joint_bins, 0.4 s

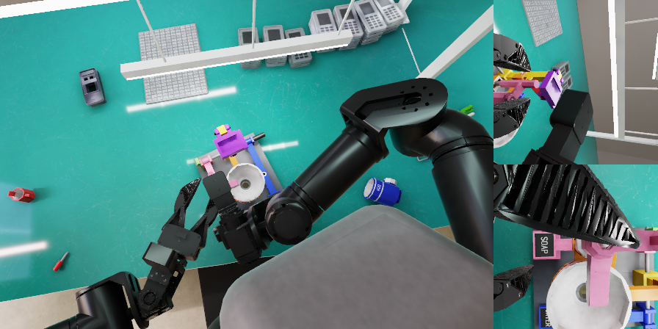R joints -83 -11 117 -126 -145 -19 -77, 228 72 97, 19 5 -98, 25 -97 0, 56. L joints -29 83 -95 -143 34 -19 44, 312 114 231, 83 -50 -23, -52 -86 -1, 35. Camera 168 51 861, 27 -6 -96, -21 -98 0

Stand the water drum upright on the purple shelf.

122 129 131 124 123 124 131 154 130 131 126 127 124 125 128 101
